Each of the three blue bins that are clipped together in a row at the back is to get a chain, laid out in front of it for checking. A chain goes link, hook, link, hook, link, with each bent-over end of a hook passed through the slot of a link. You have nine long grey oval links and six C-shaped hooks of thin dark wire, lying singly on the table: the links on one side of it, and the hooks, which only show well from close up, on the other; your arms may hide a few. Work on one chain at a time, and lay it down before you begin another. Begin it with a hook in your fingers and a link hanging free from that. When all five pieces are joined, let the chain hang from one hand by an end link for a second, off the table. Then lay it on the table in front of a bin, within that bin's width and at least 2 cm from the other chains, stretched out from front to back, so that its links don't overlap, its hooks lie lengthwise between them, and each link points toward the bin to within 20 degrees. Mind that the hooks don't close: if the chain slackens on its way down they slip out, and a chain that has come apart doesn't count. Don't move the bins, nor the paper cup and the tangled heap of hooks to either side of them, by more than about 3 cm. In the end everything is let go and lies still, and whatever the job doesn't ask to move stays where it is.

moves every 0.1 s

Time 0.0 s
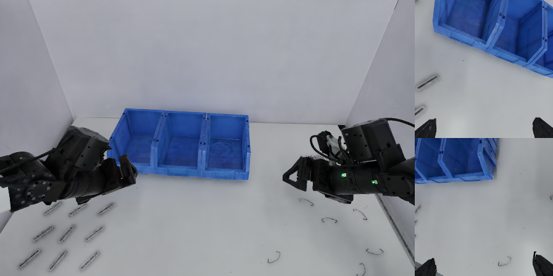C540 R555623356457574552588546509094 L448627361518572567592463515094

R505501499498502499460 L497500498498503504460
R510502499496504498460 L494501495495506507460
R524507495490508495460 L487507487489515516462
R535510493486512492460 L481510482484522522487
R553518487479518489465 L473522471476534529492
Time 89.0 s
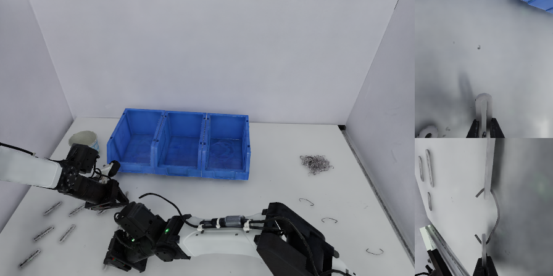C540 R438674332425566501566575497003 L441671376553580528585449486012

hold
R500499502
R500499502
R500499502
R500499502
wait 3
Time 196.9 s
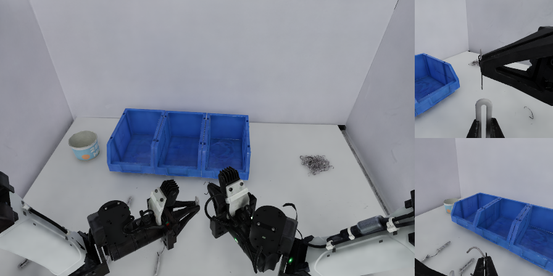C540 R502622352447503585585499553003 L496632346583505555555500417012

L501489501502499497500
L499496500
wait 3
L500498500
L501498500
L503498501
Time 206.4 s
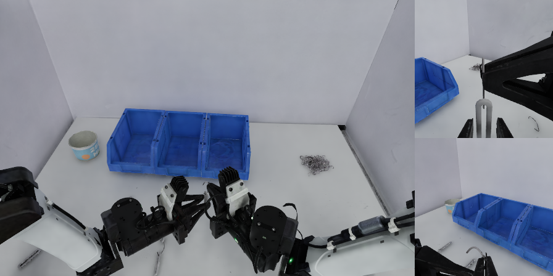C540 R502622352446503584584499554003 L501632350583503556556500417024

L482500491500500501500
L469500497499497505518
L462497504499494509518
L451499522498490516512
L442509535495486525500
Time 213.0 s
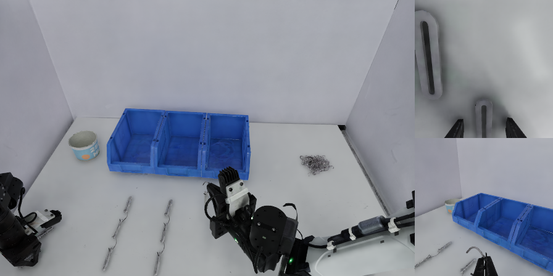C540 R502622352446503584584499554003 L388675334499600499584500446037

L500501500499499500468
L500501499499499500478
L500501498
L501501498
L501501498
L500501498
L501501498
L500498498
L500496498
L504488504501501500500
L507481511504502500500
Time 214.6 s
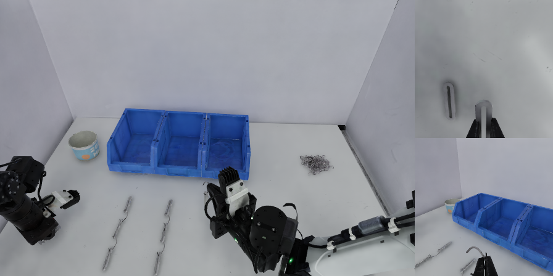C540 R502622352446503584584499554003 L400665345500598517578511439012

L584444571544507485500
L594439563545507478500
L602436554545508472500
L606434534542509466500
L608433518540510461500
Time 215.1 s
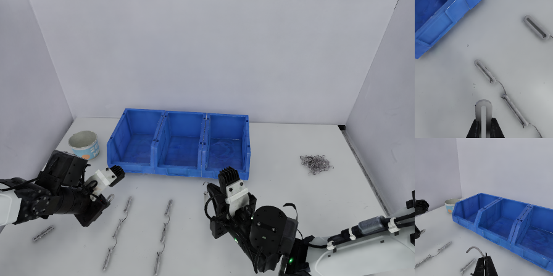C540 R502622352446503584584499554003 L438652361528578556570524433012

L606429498536512455500
L605422485533514450500
L596418473529514448500
L590415465525515446500
L577422468519513451500
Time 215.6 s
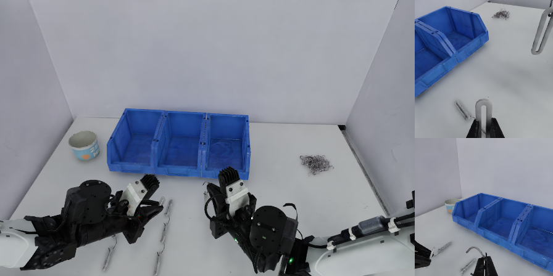C540 R502622352446503584584499554003 L476639349570539560561512421012

L565428473515511455500
L549435489512506464500
L538440500511503470500
L527445509510500477500
L523446514509498480500
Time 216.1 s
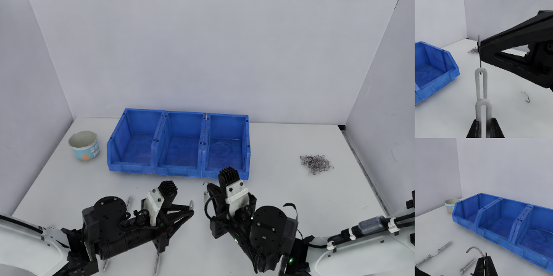C540 R502622352446503584584499554003 L493633344583517554554501416012

L516453511508498484500
L511460508507498487500
L507465506506498489500
L506466505506498490500
L506466505506498490500
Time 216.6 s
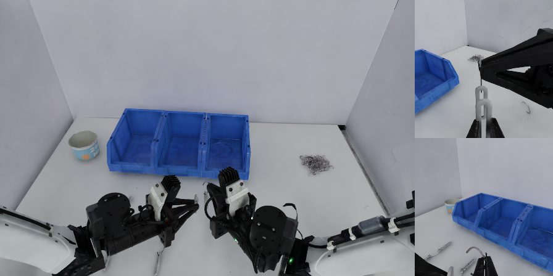C540 R502622352446503584584499554003 L495630345583513554554500416012

L505466505506498490500
L505467504506498490500
L504470503505499491500
L502478502504499493500
L500487501502499496500
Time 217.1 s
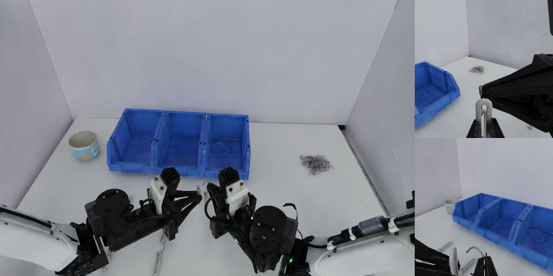C540 R502622352446503584584499554003 L497623347583504556556500417012

L499493500
L499496500
L499497499
L499498499
hold
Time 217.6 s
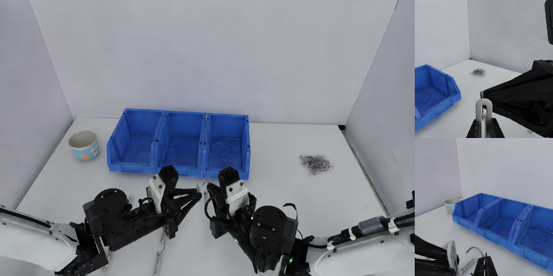C540 R502622352446503584584499554003 L496622347583502556556500417012

hold
L500502500
L500503500
L500503500
L500503500
L500503500
L500503500
L500503500
L500503500
L500503500
L500502500
hold
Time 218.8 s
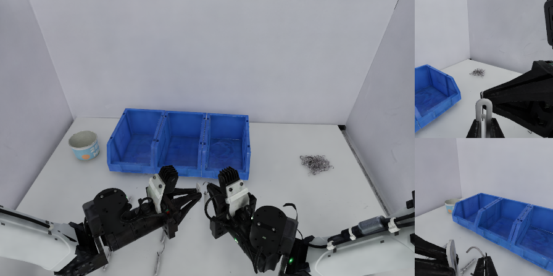C540 R502622352446503584584499554003 L496622347583503556556500417012

hold
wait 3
L500498500
L500496500
L500489500
L500482500
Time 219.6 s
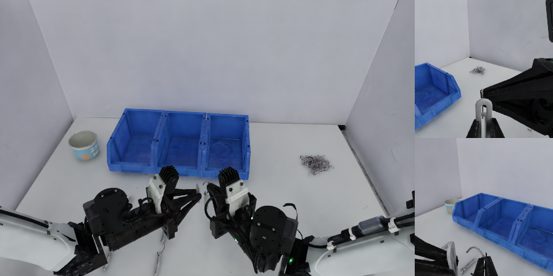C540 R502622352446503584584499554003 L496621347583504556556500417012

L501477501
L502477501
L503486502
L505495503
L505500503
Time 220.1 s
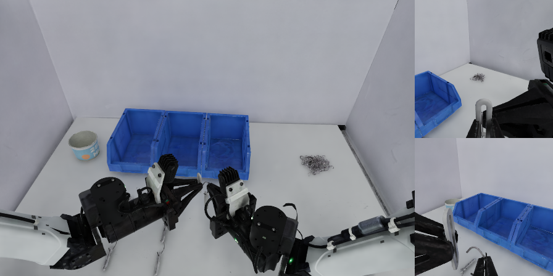C540 R502622352446503584584499554003 L497614347583502556556500417012

L504501503
L503502502
L502503502
L502503502
L502503502
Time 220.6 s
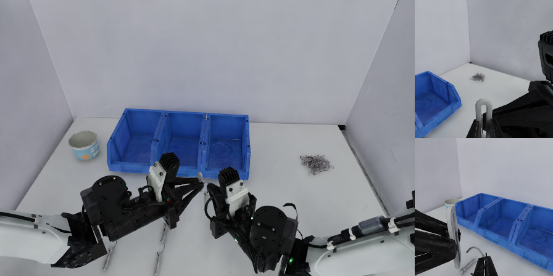C540 R502622352446503584584499554003 L497614347583502556556500417012

L502503502
L502503502
L501504501
L500503501
hold
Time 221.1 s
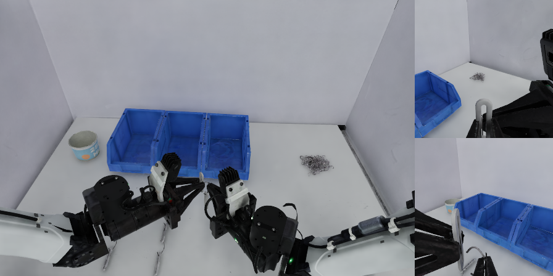C540 R502622352446503584584499554003 L498614348583503556556500417012

hold
hold
R500500499
R501500499
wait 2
L501500500
hold
L502499501
L503498502
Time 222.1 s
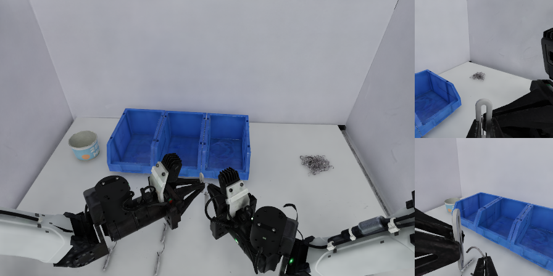C540 R502622352446503584584499554003 L498615348583503556556500417012

R500498500 L503497502
R500498500 L504497502
R500498500 L503497502
R500498500 L502498501
R500498500 L501497501
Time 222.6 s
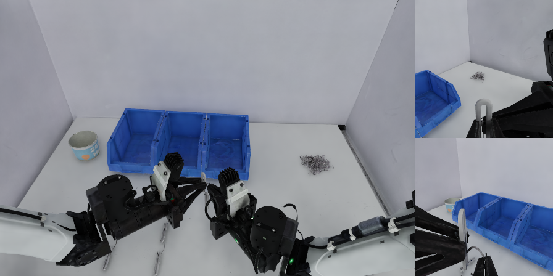C540 R502622352446503584584499554003 L499615348583503556556500417012

L501497500
L501497501
L501497500
hold
hold
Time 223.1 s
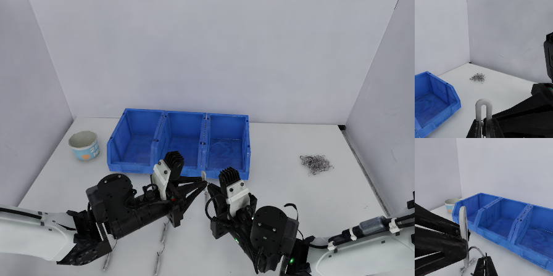C540 R502622352446503584584499554003 L499614349583503556556500417012

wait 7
L500498500
L500496500
L501494501
L501493501
L501492501
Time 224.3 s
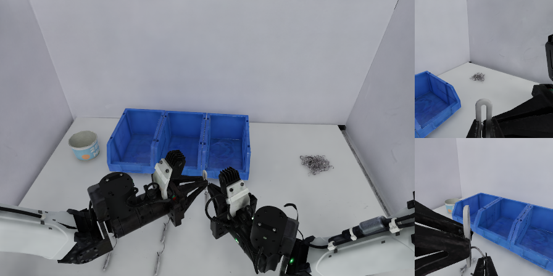C540 R502622352446503584584499554003 L500614349583504556556500417012

L501493501
L501492501
L501491501
L500491501
L499492500
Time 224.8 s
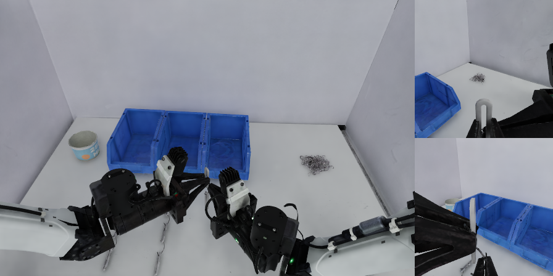C540 R502622352446503584584499554003 L501612349583504556556500417012

L499493500
L498493499
L498492499
L498492499
L498492499
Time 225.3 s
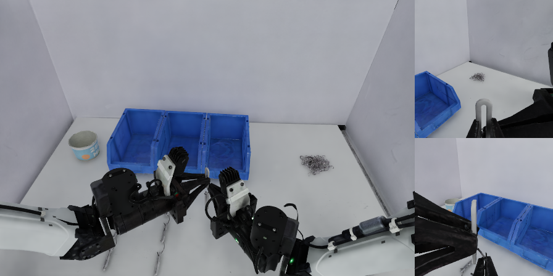C540 R502622352446503584584499554003 L501612350583505556556500417012

L498492499
L499494500
L499497500
hold
hold
R500500500500500500506
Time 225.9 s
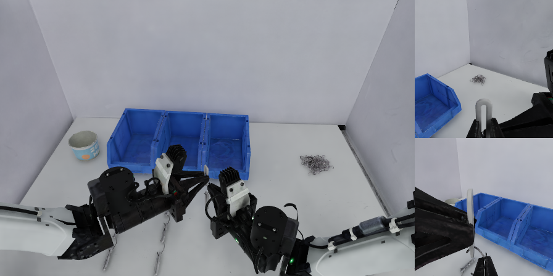C540 R502622352446503584584499554003 L500611349583503556556500417012

R500500500500500500506
R500500500500500500505
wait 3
R501500498 L500497500
R503500496 L500495500
R505500494 L500496500
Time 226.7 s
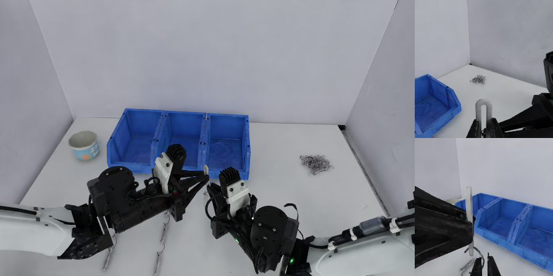C540 R503622352446503584584499554007 L500610349583503556556500417012

R506500492 L501497500
R507503491
R507506491 L501503500
R510507487 L500503500
R513506483 L500503500
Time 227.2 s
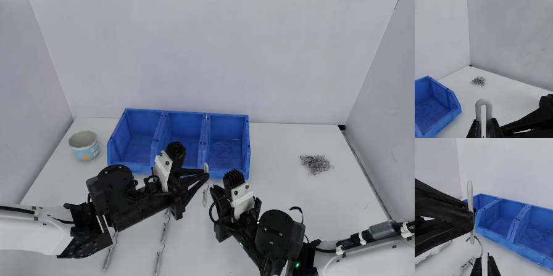C540 R505621349446503584584499554007 L500609349583502556556500417012

R520505479 L500503500
R524504477498500500500
R525508482493500500508
R522511488488501500508
R515521500478502499505
